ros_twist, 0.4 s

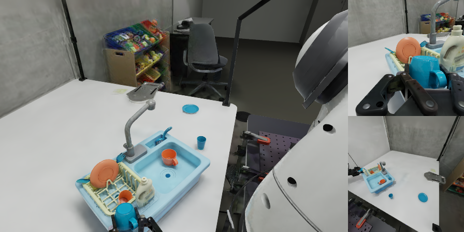R 496 323 139, 69 -72 -8, -72 -68 -11, 55. Camera 289 549 640, 26 -78 -57, -95 -32 0

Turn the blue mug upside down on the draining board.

twist: {linear: {x: -0.002, y: -0.002, z: -0.006}, angular: {x: -0.02, y: 0.01, z: 0.00}}
gripper: {position: 0.015}
